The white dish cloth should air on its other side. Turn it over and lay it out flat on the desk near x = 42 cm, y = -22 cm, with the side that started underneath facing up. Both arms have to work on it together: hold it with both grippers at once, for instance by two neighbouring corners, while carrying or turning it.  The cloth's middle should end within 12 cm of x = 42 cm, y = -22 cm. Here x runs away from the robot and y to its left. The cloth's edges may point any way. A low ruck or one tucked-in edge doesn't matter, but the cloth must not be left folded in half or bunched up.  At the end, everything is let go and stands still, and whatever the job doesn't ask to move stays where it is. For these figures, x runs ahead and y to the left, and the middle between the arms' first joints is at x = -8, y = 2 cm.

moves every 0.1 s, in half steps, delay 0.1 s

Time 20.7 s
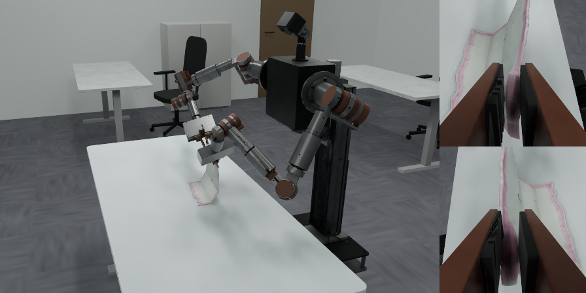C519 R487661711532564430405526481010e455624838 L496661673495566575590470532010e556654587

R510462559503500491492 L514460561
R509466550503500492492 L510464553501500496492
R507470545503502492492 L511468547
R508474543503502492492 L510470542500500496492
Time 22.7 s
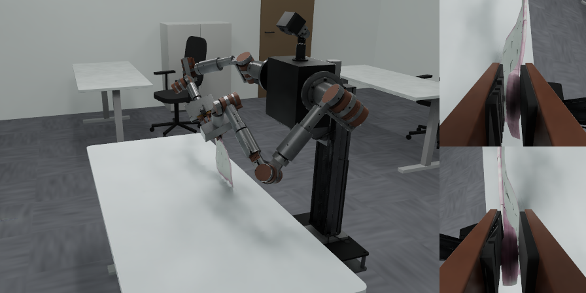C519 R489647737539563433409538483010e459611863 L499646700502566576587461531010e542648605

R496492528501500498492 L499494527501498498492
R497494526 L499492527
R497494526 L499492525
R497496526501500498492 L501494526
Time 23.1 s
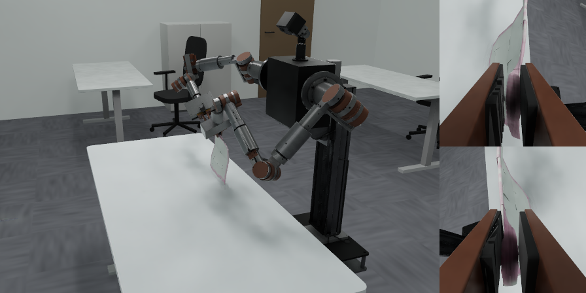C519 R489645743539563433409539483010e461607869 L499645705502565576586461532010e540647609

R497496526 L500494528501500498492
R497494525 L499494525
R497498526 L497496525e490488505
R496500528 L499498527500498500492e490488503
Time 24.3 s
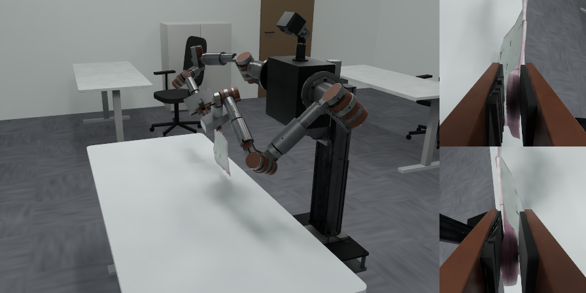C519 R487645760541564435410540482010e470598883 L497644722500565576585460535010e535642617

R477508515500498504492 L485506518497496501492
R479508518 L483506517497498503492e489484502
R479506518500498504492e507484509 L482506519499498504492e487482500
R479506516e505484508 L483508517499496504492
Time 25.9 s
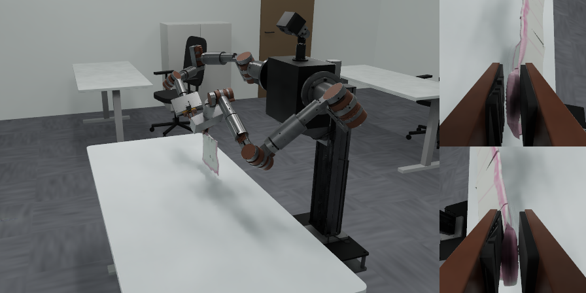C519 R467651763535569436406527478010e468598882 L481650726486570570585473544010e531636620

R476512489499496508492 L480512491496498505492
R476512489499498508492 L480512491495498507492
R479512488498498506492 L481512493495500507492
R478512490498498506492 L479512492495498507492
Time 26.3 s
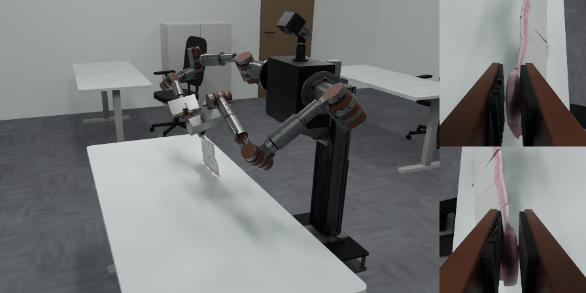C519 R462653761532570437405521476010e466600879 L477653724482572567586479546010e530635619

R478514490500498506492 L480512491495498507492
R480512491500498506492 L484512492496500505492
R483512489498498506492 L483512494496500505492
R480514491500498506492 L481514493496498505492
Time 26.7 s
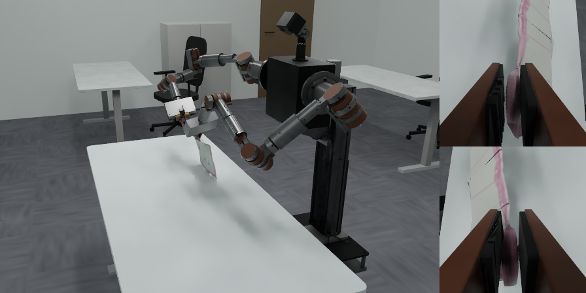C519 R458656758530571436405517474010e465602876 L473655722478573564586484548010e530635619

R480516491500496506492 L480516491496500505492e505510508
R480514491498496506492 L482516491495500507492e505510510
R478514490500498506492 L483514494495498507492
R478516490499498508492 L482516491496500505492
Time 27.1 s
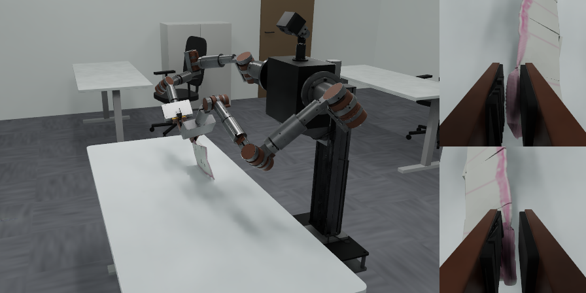C519 R453660757527573437405512473010e463604873 L468658721474574562587490549010e531636620

R480516491497498508492 L481516493496500505492
R482514491499498504492 L481514493495500507492
R482514491500496504492 L484514492495500507492
R480516491500496506492 L484516492494500504492e505510510
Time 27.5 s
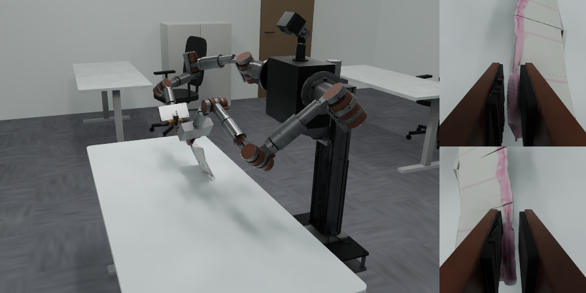C519 R448663755525573437405507471010e462605871 L464661719470575559587496549010e531636620

R480516491497498508492 L483518494494500504492e506512513
R482516491498498506492 L481516493496500505492
R482518491500498506492 L483516494498500506492
R480518491500498506492 L481518493495500507492
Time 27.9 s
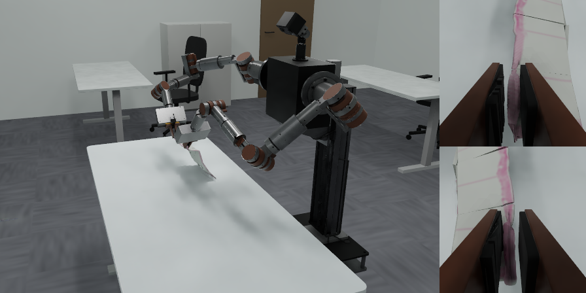C519 R444666753522574436405502469010e461608868 L460665718467575557587501550010e531638621

R480516491498496506492 L482518491495500507492
R482514491498498506492 L484514492496500505492
R484516492500498504492 L486518493496500505492
R482518491500496506492 L483518494496500505492e507512511
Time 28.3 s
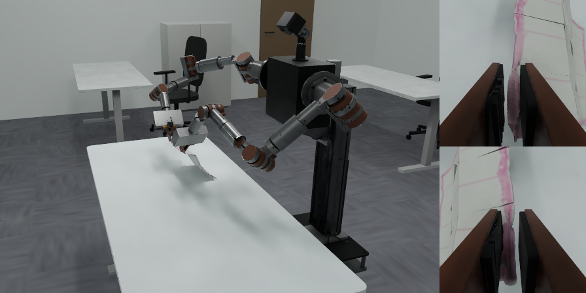C519 R440670751520574436406498467010e460610866 L456668716463575554587506550010e532638622

R482520491498496506492 L483518494496502505492e506512513
R482520491498498506492 L483518494496502505492
R482518491498498506492 L484518492496500505492
R482518491499496504492 L484518492496500505492
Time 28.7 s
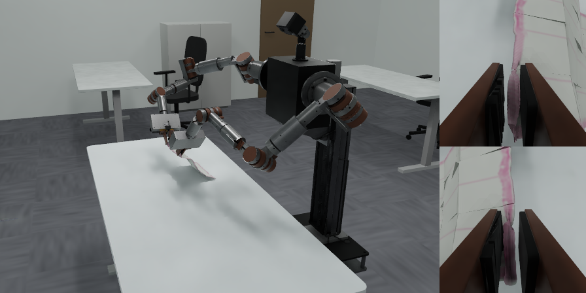C519 R436674748519574436407493465010e459612863 L452672714461576552586511549010e533640623

R482518491500498504492 L483518494496500505492
R484516492500498506492 L485518494496500505492
R484518492498496506492 L486518493496502505492
R484520492 L486520493496502505492
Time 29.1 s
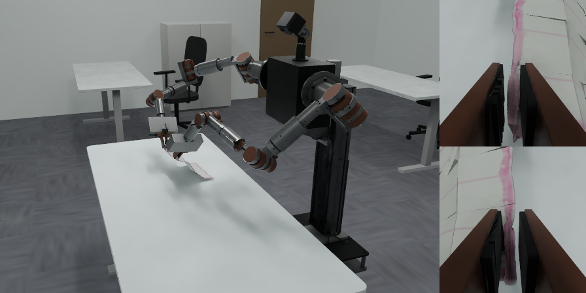C519 R432677747517575436408489463010e458615860 L449676713458576550586516548010e533640623

R484520492499498504492 L485520494496500505492e507510511
R484520492498496506492 L486522493497500503492e508510514
R484522492498496506492 L486522493497502503492
R484522492 L483520494496502505492
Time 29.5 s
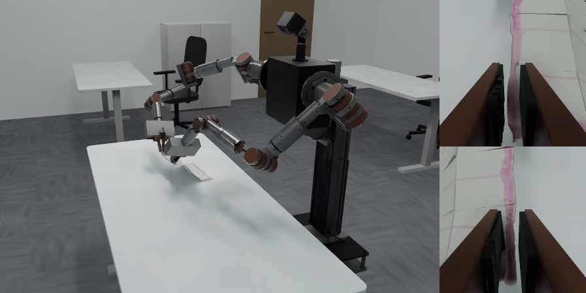C519 R428682745516574435409486461010e458618857 L446681712456576548586520547010e534641625

R486520493500498504492 L483520494496500505492
R486518493500496506492 L487518495497500503492
R484520492 L487520495499502504492
R484520492497498503492 L486520493498502506492
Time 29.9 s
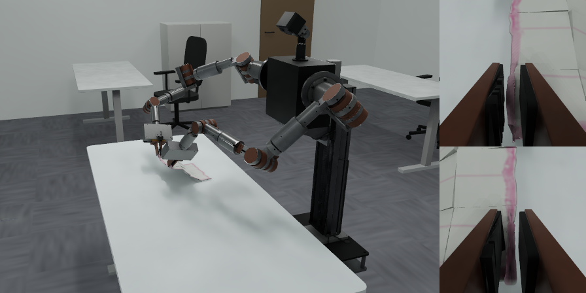C519 R424686743515575435410483460010e458620853 L442685710454575547585524546010e534642625

R486520493 L486522493
R485522494499498504492 L485522494497502503492
R484522492 L485520494
R486522493499496504492 L485520494499502504492
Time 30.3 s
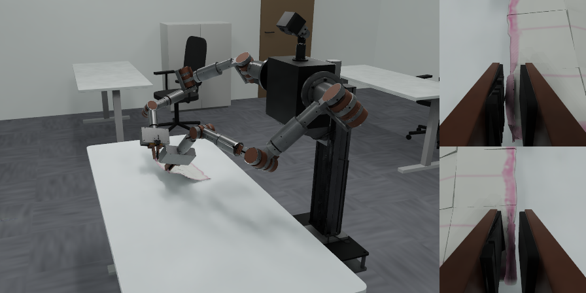C519 R421691742514574434411480459010e458623850 L439690709452575546585527545010e534642626

R486520493 L486520493498502506492e505508508
R486518493499498504492 L488520493
R488518493 L489520496499500502492
R489516494 L489514496
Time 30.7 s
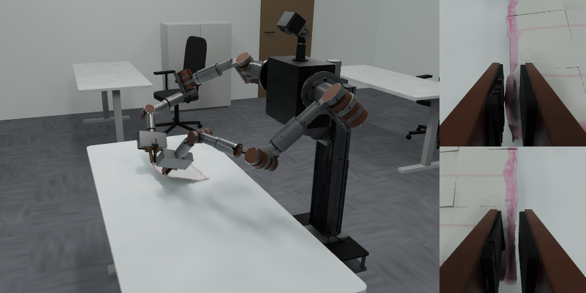C519 R418695740513574434413477457010e458626846 L436694707450574546585530544010e535642628

R489514494497498501492 L491514497499502502492
R489512494 L491512497
R493514495 L491512495
R492512497 L493510495499502502492
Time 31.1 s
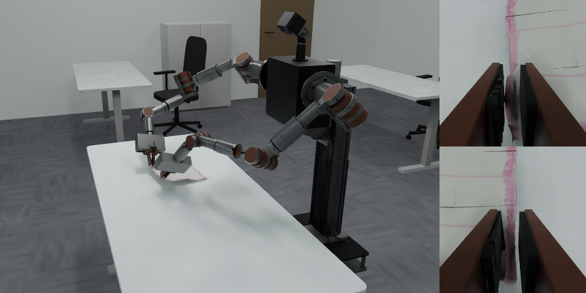C519 R416698739513573433413476457010e458628843 L434698706450573546585531543010e535642629

R492508497497498501492 L494508498
R492508497 L494508498
R494510498 L494508498499500502492
R495508496 L494508498
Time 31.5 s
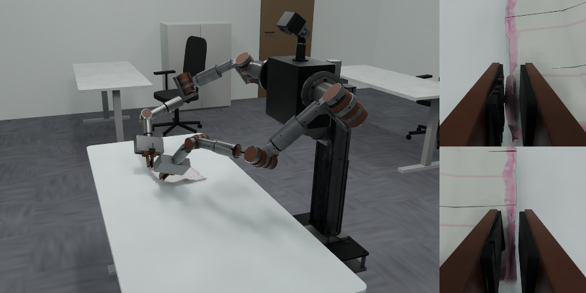C519 R414700739514572432413475456010e458629841 L432699706449573546585532543010e534642629

R496506499 L494508498
R496504499 L496504499
R494504498 L496504499499502502492
R497504497499498502492 L496504499
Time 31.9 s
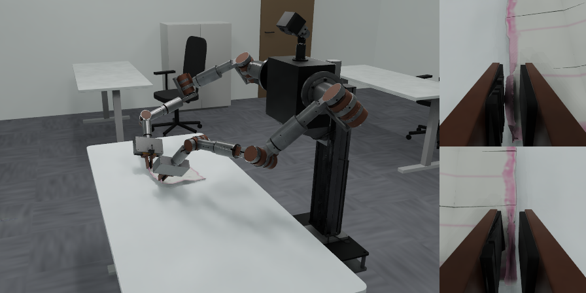C519 R413701738514572432413476457010e458630839 L432701706449573546585533542010e534641630

R496504499 L498504499
R496504499 L498504499
R498504499 L496504499
R498504499 L496504499
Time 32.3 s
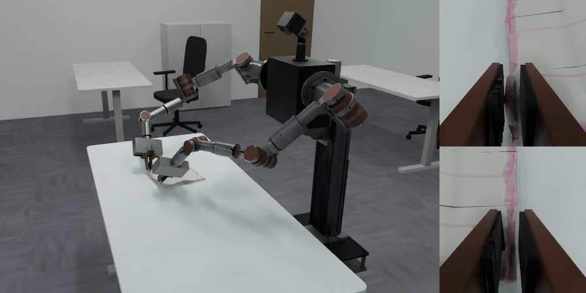C519 R413702738514572432414475456010e458631838 L431702705449573546585533542010e534641630

R496504499 L498502499
R496504499 L499502497
R498504499 L498504499
R498504499499500502492 L496504499499500502492
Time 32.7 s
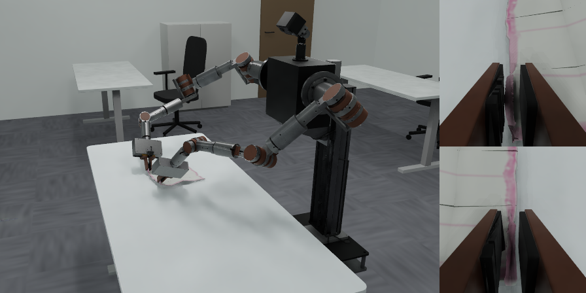C519 R412703738514572432414475456010e458631837 L431702705449573546585533542010e534641631

R496504499 L496502499
R496502499 L498504499
R498502499
hold
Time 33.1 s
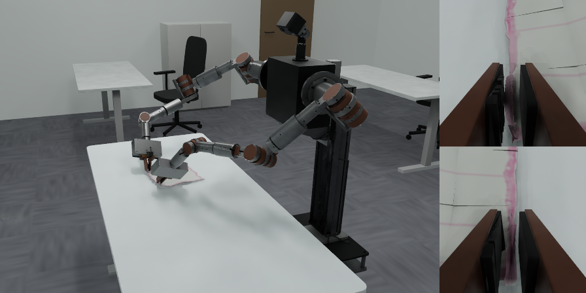C519 R412703738513572432414474456010e458631837 L430703705448572546584534542010e534641631

hold
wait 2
R498500499497498501522 L500502500500502500522
R498500499498498499522 L500500500499502502522
R500500500501500498509 L500500500500498500509
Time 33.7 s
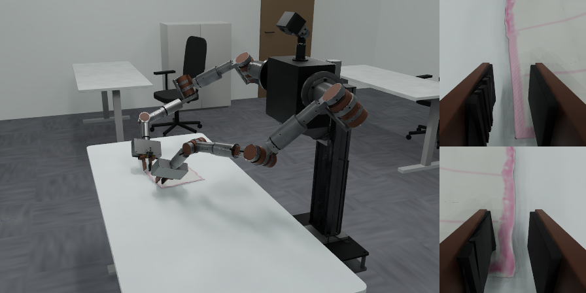C519 R411704739513572432414474456031e458632836 L430703704448572546584534541031e534640631

hold
hold
hold
R499476508500500500509 L505474493500500500510
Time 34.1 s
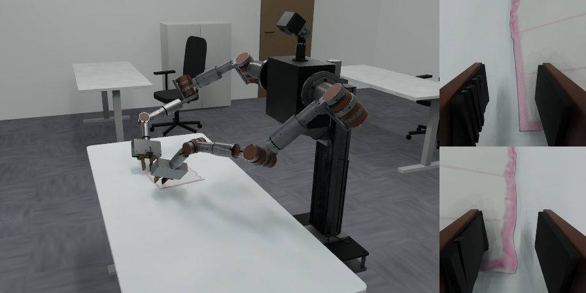C519 R411704739513572432414474456031e458630838 L430703704448572545584534542031e534641629

R498450516500500500509 L511450487500500500510
R492432540 L526432471
R485422563 L540424455
R481430574 L548432445
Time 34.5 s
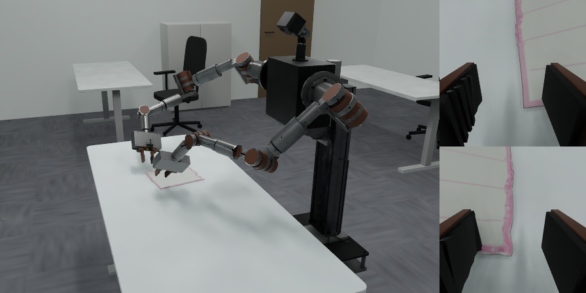C519 R410691746514572432414474455040e457625845 L435689699449573546584534542041e535643620

R482440577 L551440442
R490468545 L528472465
R495492513 L503494491e509512499
R500500500 Le507512509
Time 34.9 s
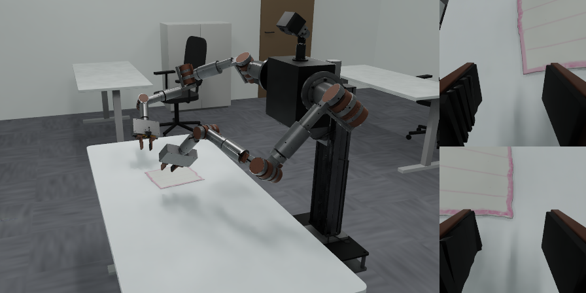C519 R408683757513572432414474456040e458619854 L442682691448572545584534542041e538646609

hold
hold
hold
hold
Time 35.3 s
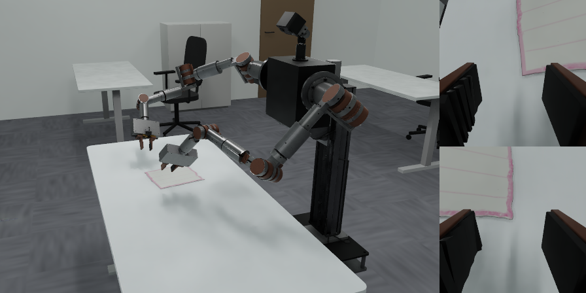C519 R408683756513572432414474456040e458619854 L442681691448572546584534542041e539646611

hold
hold
hold
hold
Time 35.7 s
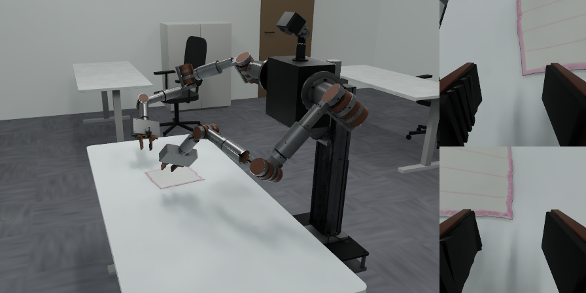C519 R408683757513572432414474456040e458619854 L441681691448572546584534542041e539646611

hold
hold
hold
hold
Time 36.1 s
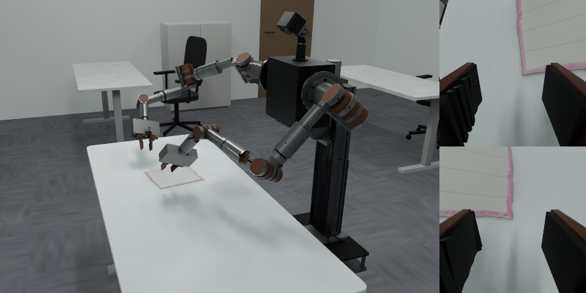C519 R408683757513572432414474456040e458619854 L442681691448572546584534542041e539646611

hold
hold
hold
hold
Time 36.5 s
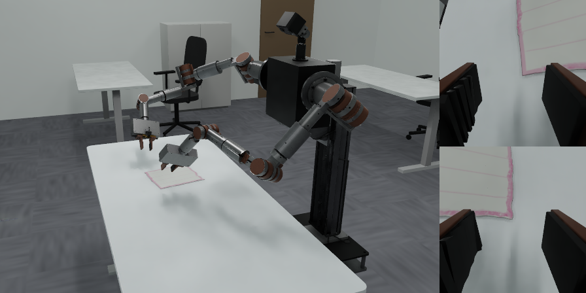C519 R408683757513572432414474456040e458619854 L442681691448572546584534542041e539646611

done
